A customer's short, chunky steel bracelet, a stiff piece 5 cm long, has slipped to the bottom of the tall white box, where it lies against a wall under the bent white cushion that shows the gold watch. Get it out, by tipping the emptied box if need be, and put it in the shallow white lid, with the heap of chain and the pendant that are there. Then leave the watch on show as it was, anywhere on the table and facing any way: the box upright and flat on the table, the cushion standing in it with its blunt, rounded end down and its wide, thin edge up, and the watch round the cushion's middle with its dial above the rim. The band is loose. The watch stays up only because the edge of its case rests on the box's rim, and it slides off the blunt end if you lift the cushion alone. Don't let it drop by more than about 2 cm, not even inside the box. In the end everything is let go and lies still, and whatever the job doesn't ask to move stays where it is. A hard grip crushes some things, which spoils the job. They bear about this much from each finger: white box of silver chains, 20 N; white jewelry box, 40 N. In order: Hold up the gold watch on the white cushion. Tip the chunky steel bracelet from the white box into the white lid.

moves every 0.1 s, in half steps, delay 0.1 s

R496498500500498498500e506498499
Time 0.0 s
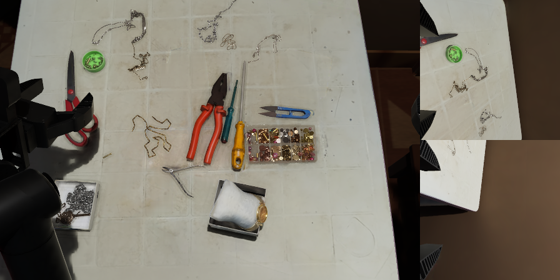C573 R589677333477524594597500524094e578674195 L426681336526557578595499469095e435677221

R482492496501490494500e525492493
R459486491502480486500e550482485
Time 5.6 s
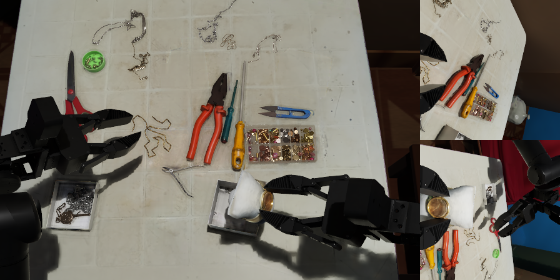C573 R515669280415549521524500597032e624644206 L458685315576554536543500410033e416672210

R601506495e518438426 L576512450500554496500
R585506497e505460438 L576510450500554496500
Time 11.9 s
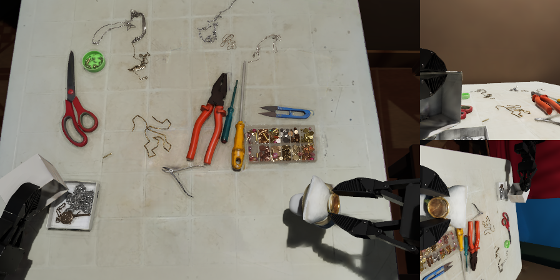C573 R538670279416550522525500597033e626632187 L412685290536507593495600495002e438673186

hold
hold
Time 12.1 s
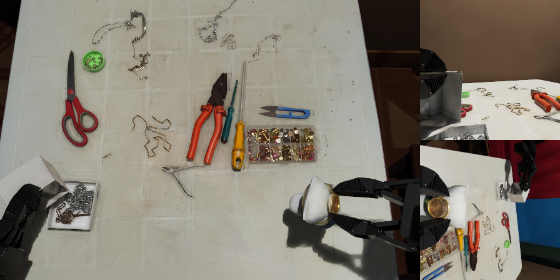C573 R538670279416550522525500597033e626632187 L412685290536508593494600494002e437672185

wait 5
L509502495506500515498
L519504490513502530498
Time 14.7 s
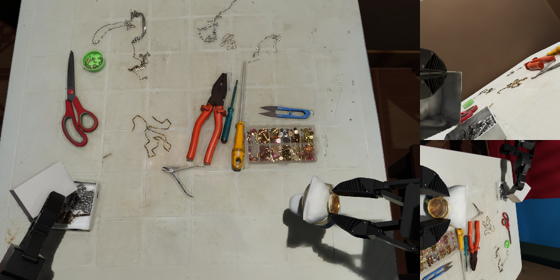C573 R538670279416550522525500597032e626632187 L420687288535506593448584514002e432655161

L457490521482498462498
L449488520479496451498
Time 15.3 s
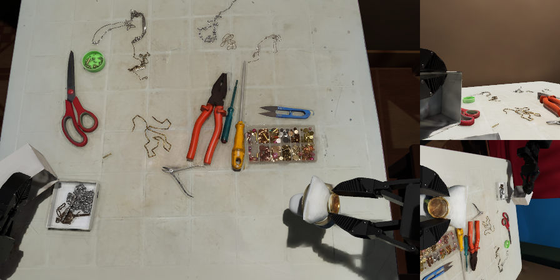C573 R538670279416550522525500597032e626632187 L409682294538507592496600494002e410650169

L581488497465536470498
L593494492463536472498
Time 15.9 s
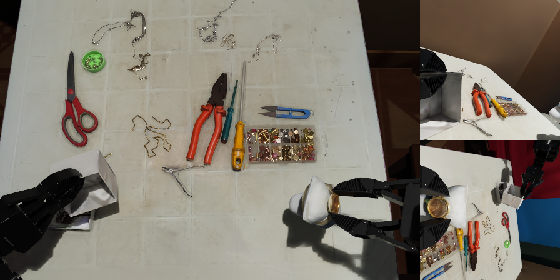C573 R538670279416550522525500597032e626632187 L437679293572522565518585451002e389637182

L633510485455532485498
L630512488455530489498e464486587
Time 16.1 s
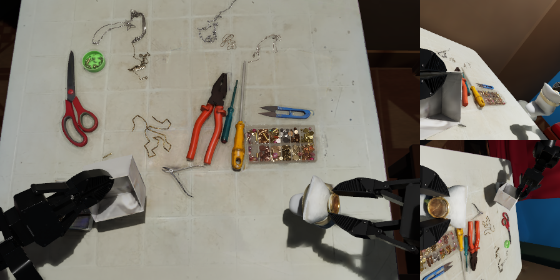C573 R538670279416550522525500597032e626632187 L451680292581527553517575436002e383634189

L632514489455530493498e473496598
L630514490456528495498
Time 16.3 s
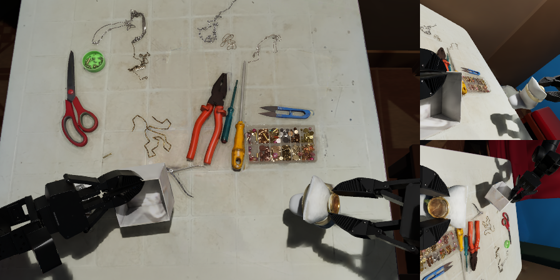C573 R538670279416550522525500597032e626632187 L464681291586532539512561422002e380633198

L628518492456528501498
L627520496453530505498
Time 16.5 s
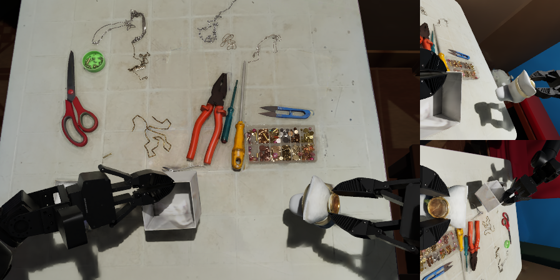C573 R538670279416550522525500597032e626632187 L477684290590537524504547412002e380636208

L622516504455528507498
L616520509454526511498
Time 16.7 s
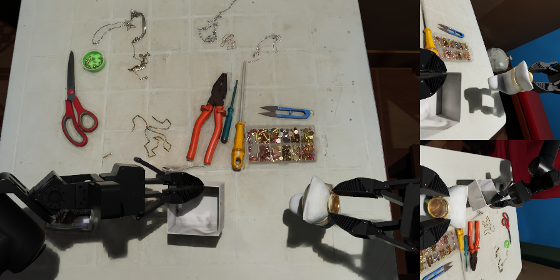C573 R538670279416550522525500597032e626632187 L489688289590543507493529405002e385645217

L592538508460522514498
L570552508466518514498
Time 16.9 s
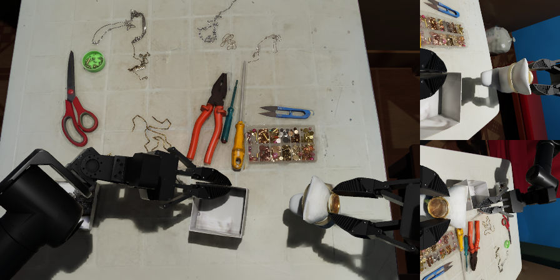C573 R538670279416550522525500597032e626632187 L500691289588547491483512402002e393654227

L534554506481510510498
L511544505
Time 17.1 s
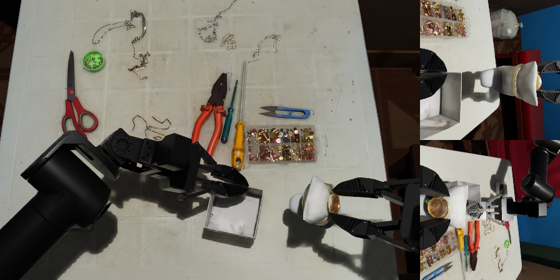C573 R538670279416550522525500597032e626632187 L506696290585549481478501403002e400659234

L498536500
L500528498
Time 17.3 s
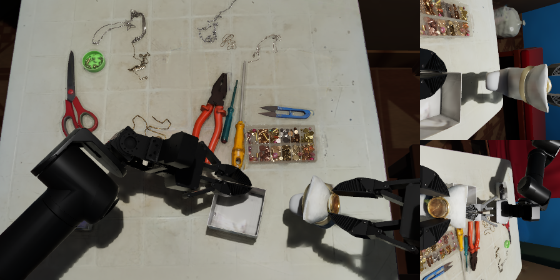C573 R538670279416550522525500597032e626632187 L507700290584550480477500403002e402660235

L500520498
L500516498
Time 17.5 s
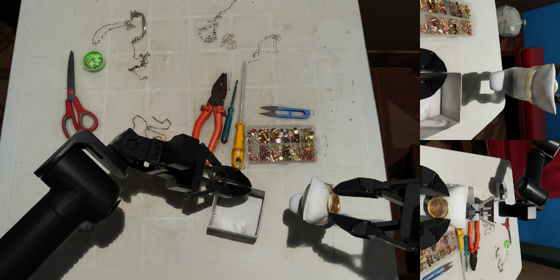C573 R538670279416550522525500597032e626632187 L507703290584550480477500403002e403661235

L498508498500500500518
L498504498500500500518
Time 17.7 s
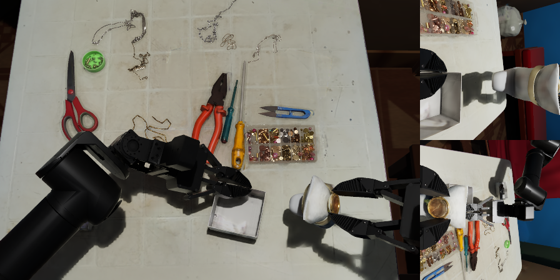C573 R538670279416550522525500597032e626632187 L507704290584550480477500403003e403661235

L498504500500500500515
L498504500500498502506
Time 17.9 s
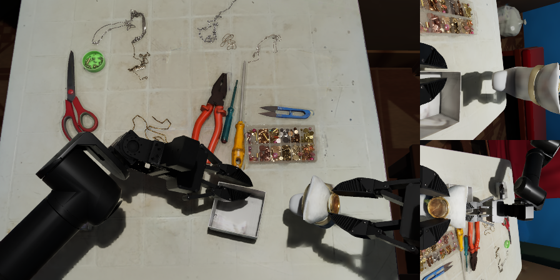C573 R538670279416550522525500597032e626632187 L507704290584550480477500403015e403661234

L498504500
Le505506494
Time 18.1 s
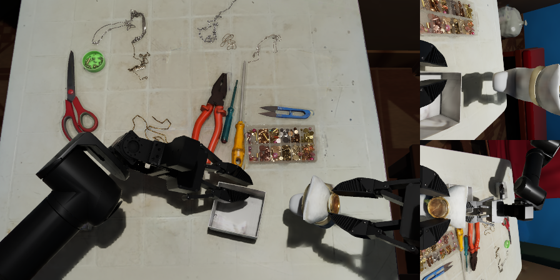C573 R538670279416550522525500597032e626632187 L507704290584550480477500403019e403661234

Le505506494
hold
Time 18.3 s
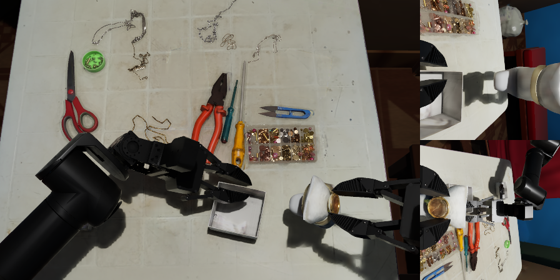C573 R538670279416550522525500597032e626632187 L507704290584551480477500403019e403661234

hold
hold
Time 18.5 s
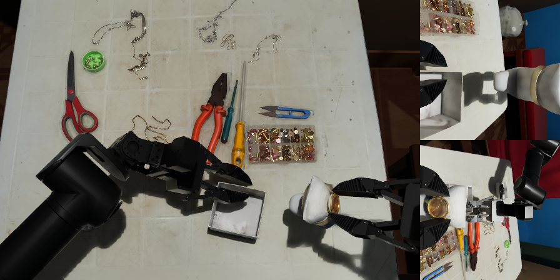C573 R538670279416550522525500597032e626632187 L507704290584550481478500403019e403661234

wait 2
L488486503
L473474507
L442456516
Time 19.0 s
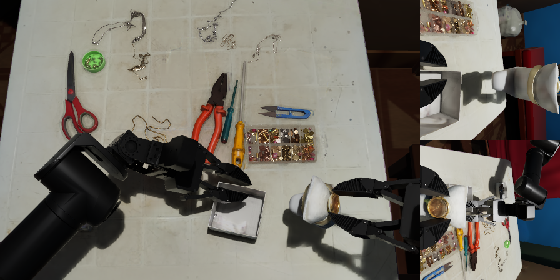C573 R538670279416550522525500597032e626632187 L505702290584550480477500403019e402661233

L421444519
L411448524
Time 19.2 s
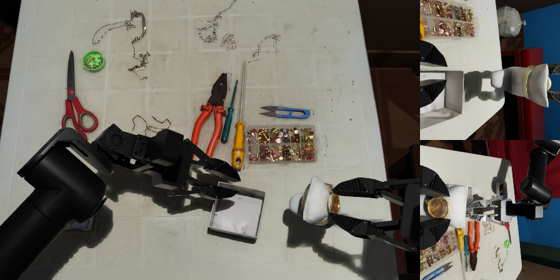C573 R538670279416550522525500597032e626632187 L499697292584550480477499403019e398658233

L413456522
L436472517
